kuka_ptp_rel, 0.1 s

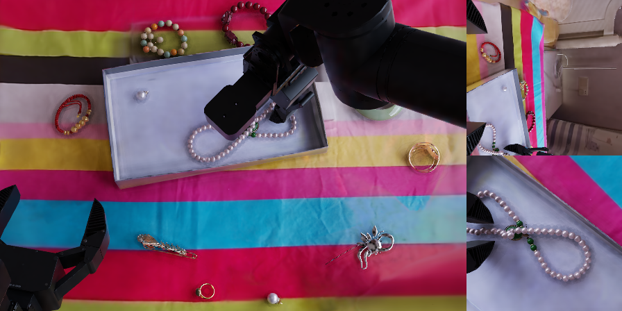R joints -83 -18 108 -70 1 6 63, 519 -44 16, 5 5 -100, 68 73 7, 21. L joints 46 13 5 -147 11 24 -3, 362 215 138, 94 -18 -29, -19 -98 2, 94. Camera 145 7 851, 34 0 -94, -1 -100 -1

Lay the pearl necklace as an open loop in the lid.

R: PTP_REL {A1 -0.06, A2 -0.01, A3 -0.04, A4 -0.04, A5 0.00, A6 0.01, A7 -0.01}
R: GRIP(0.0)
